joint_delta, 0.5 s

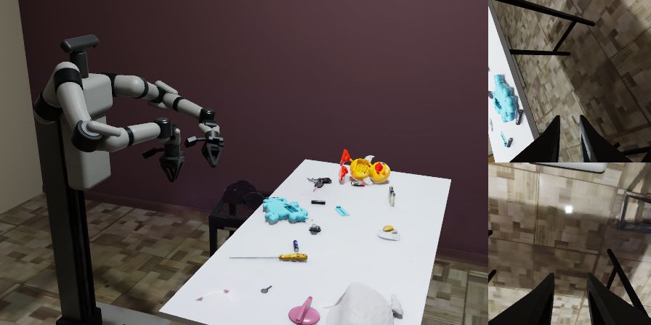R joints -50 30 -67 -114 -39 -26 -88, 365 45 50, 0 -1 -100, -13 99 -1, 28. L joints 5 74 -1 -122 -19 -35 -37, 471 178 72, 35 -68 -65, -52 44 -74, 17. Torso joints 702. Base. Camera 1285 -1652 807, -33 88 -34, 94 35 0

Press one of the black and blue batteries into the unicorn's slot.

R500500500500500500500499 L500500500500500500500501 B525494507
